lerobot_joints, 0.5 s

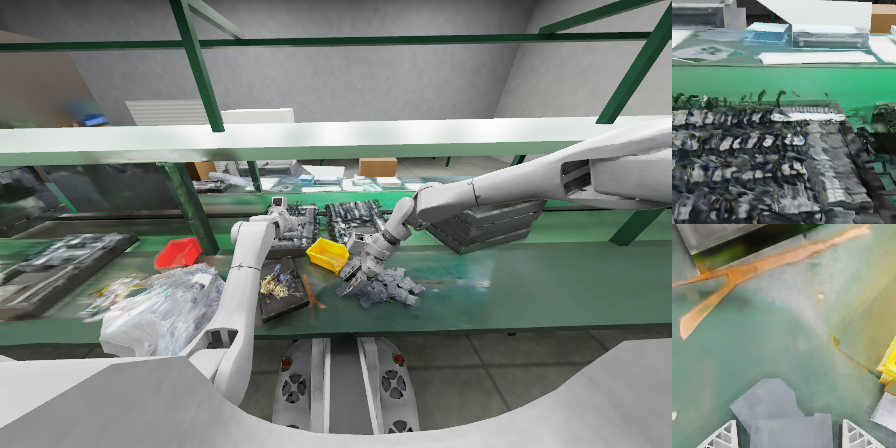R joints 10 -46 -121 -103 59 -26 29, 222 -21 17, 3 49 -87, 100 -6 -1, 53. L joints 68 -1 1 -101 0 54 0, 514 206 121, 90 -3 -44, -3 -100 2, 119. Base. Camera -234 24 570, 84 -1 -54, -3 -100 -2
{"right_j1.pos": 10.2, "right_j2.pos": -45.5, "right_j3.pos": -121.3, "right_j4.pos": -102.9, "right_j5.pos": 58.8, "right_j6.pos": -26.0, "right_j7.pos": 28.7, "right_grip.pos": 44, "left_j1.pos": 67.8, "left_j2.pos": -0.9, "left_j3.pos": 1.0, "left_j4.pos": -101.2, "left_j5.pos": -0.2, "left_j6.pos": 53.8, "left_j7.pos": -0.4, "left_grip.pos": 99, "forward.pos": 0.0, "left.pos": 0.0, "turn_left.pos": 0.0}

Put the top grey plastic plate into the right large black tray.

{"right_j1.pos": 10.1, "right_j2.pos": -45.4, "right_j3.pos": -121.3, "right_j4.pos": -102.6, "right_j5.pos": 58.9, "right_j6.pos": -25.5, "right_j7.pos": 28.6, "right_grip.pos": 38, "left_j1.pos": 67.8, "left_j2.pos": -0.9, "left_j3.pos": 1.0, "left_j4.pos": -101.2, "left_j5.pos": -0.2, "left_j6.pos": 53.8, "left_j7.pos": -0.4, "left_grip.pos": 99, "forward.pos": -0.1, "left.pos": -0.1, "turn_left.pos": 0.0}
